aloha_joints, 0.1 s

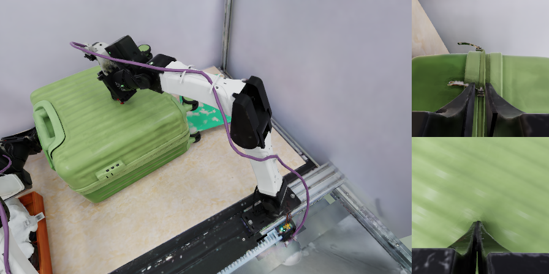R joints 32 114 113 -29 -1 -2, 485 0 271, 71 49 -51, 56 -83 -1, 0. L joints 8 138 84 52 28 -88, 627 282 122, 94 -34 -6, 5 -3 100, 12. Camera -114 3 753, 52 -29 -80, -49 -87 0
[0.139, 2.417, 1.462, 0.907, 0.489, -1.534, 0.14, 0.563, 1.990, 1.977, -0.501, -0.026, -0.029, 0.00]

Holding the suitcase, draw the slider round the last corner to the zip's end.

[0.170, 2.389, 1.447, 0.862, 0.422, -1.543, 0.05, 0.559, 1.978, 1.955, -0.446, -0.012, -0.029, 0.00]
